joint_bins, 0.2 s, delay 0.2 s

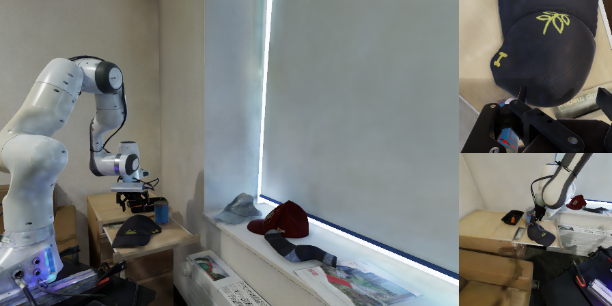R joints 2 28 13 -132 -15 170 -3, 537 166 74, 15 8 -99, -48 88 0, 85. Camera -405 -812 516, 89 44 -11, 45 -89 2

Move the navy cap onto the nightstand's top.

130 133 126 131 128 130 129 254
